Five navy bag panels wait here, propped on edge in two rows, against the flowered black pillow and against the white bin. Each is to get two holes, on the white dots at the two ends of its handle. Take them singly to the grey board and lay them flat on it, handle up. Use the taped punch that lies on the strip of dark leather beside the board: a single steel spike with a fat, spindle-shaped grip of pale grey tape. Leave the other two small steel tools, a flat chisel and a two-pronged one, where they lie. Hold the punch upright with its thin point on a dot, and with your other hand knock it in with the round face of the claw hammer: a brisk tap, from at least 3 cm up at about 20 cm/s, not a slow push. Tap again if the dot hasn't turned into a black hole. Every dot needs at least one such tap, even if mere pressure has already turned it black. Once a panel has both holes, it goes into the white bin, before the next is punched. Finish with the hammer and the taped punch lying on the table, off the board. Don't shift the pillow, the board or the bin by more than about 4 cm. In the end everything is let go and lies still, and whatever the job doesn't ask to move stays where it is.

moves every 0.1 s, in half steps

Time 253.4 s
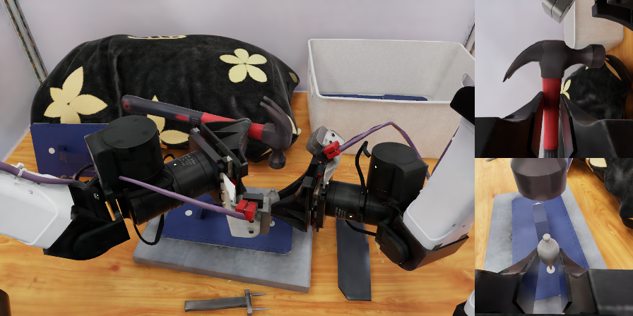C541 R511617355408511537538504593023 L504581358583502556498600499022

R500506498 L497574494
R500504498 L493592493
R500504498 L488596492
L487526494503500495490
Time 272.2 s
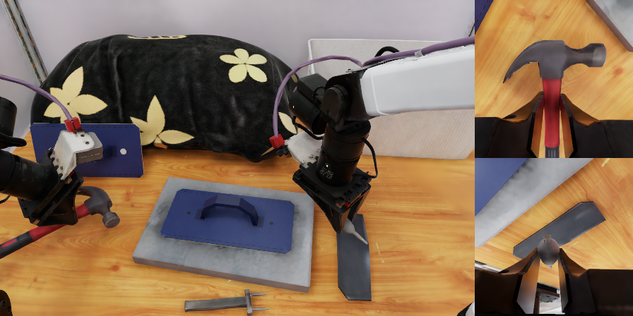C541 R542626348500600506575496566023 L427624354544582538558507419022

R535564457471492487490 L507530484484492489490
R526556465478492490490 L509524482486492490490
R522552467480494492490 L510520478486494488490
R520548468478494492490 L511524472484496489490
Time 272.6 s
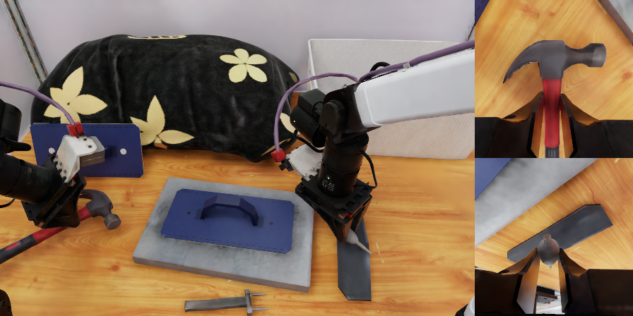C541 R544631347501600504574497567023 L426627356542582539560506420022

R521544470480496492490 L513522471484496489490
R520538468480496492490 L515524471486498488490
R520532466480496492490 L515524471486498488490
R522528465478496492490 L515524471486498488490
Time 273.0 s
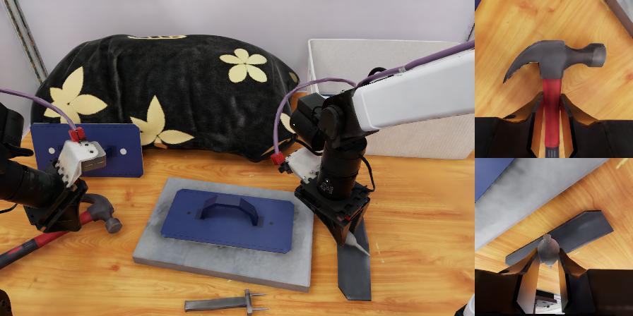C541 R543632347501600504574497568023 L426630355542582538560506420022

R522526463478496492490 L515524471486498488490
R522526463478496490490 L513522473486498488490
R521526461478496490490 L513522473486498488490
R520522464480498492490 L515520473486498488490
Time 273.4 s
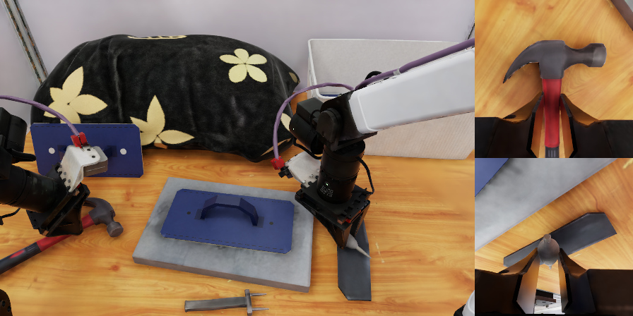C541 R544635346503600501573498568023 L426632356542582538560506421022

R515514471485498495490 L515516473488498488490
R509502482491500498490 L515512471486498488490
R506500487493500497490 L515508471486498488490
R506500487493500497490 L515506471486498488490
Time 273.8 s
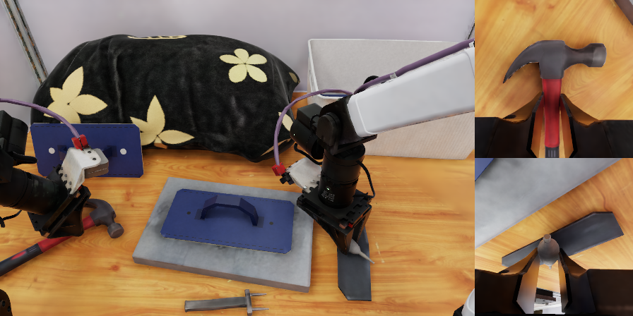C541 R545636345503600498572499569023 L426633356542582539560506421022

R506500487493500497490 L515506471486498488490
R506500489493500497490 L515506469486498488490
R501500496 L515506469486498488490
L515506471486500490490
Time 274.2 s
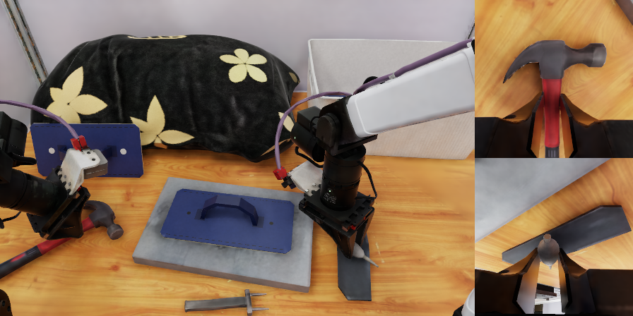C541 R546636343505600494572500569023 L426634354542582537562504421022

R497500505 L516504477488500490490
R497500505 L514500485493502493490
R497500505 L511498492497502494490
R497500505 L506498497
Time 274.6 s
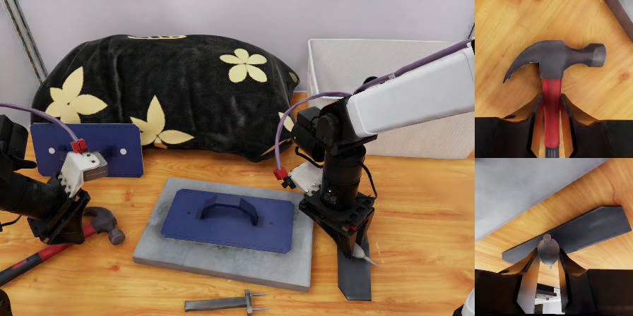C541 R546636343505600494572500569023 L427634352545583534562499422022

R497500505
R497500505
R497500505
R497500505
R497500505
R497500505
R497500505
R499500504
R499500504
hold
R498500502502500500540 L500500502502500500540
R500500502502500500540 L500500502502500500540
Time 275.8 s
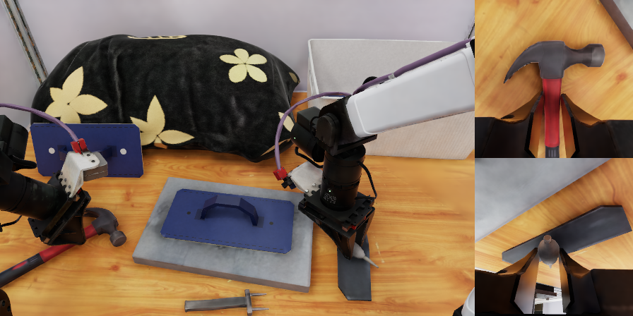C541 R546636342505600494572500569043 L428634352547581534561498421042

R500498502502500500539 L498500502500500502540
R500496502502500502506 L493504497499498504508
R498496502 L491506496497498507500
R498496502 L491506496497498507500
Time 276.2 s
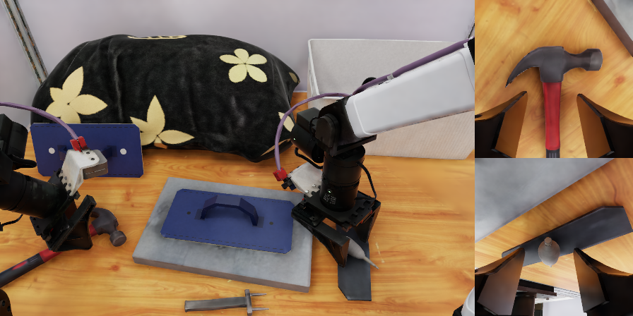C541 R546636342505600494572500569065 L429633353548580535561498421066

R498496502 L491506496497498507500
R498496502 L491506496497498507500
R498486502 L491490496497498505500
R498474502 L493476495
